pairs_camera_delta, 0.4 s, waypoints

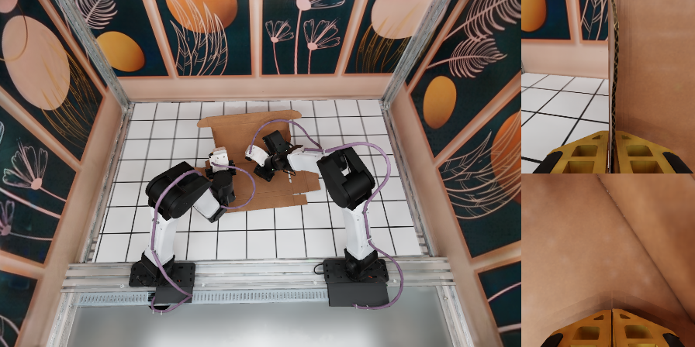R -12 -12 1094, -53 20 82, 40 -80 45, 0. L -155 -74 1014, -25 -83 49, 97 -20 14, 2. Camera 965, 0 -49 -87

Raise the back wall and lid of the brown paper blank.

R: position x=+3 y=+5 z=+4 rotation rx=-0.8 ry=+1.2 rz=+0.2 | L: position x=+5 y=-2 z=-1 rotation rx=+0.2 ry=+0.5 rz=+1.3 grip=-2
